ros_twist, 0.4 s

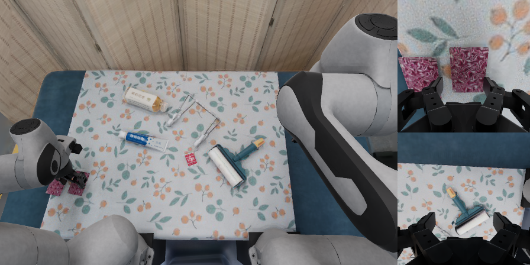R 329 -250 312, 0 1 -100, -100 0 0, 85. L 232 468 26, -27 6 -96, -21 -98 0, 61. Camera 66 3 884, 39 0 -92, -1 -100 -1

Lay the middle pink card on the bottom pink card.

right_twist: {linear: {x: 0.000, y: 0.000, z: 0.000}, angular: {x: 0.00, y: 0.00, z: 0.00}}
right_gripper: {position: 0.085}
left_twist: {linear: {x: 0.000, y: -0.018, z: -0.001}, angular: {x: 0.00, y: 0.00, z: 0.00}}
left_gripper: {position: 0.062}
